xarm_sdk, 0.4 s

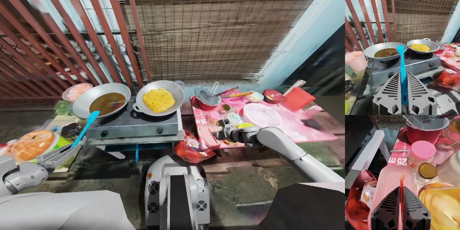R 389 -289 -81, 47 12 -88, 18 -98 -4, 8. L 223 488 171, 83 -25 -50, -29 -96 0, 21. Base. Head 0 54. Camera 55 23 619, 60 -1 -80, -3 -100 -1
right.set_servo_cartesian([388.6, -289.5, -81.0, -177.7, -28.8, 9.1])
right.set_gripper_position(53)
left.set_servo_cartesian([223.2, 488.1, 170.5, 179.9, -60.1, -16.8])
left.set_gripper_position(145)
base.move(0.0, 0.0, 0.0)
head.move(0.0, 53.7)

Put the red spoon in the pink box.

right.set_servo_cartesian([388.6, -289.2, -81.0, -177.6, -28.8, 9.1])
right.set_gripper_position(168)
left.set_servo_cartesian([223.2, 488.1, 170.5, 180.0, -60.0, -16.9])
left.set_gripper_position(109)
base.move(-0.1, -0.3, 0.0)
head.move(0.0, 53.6)
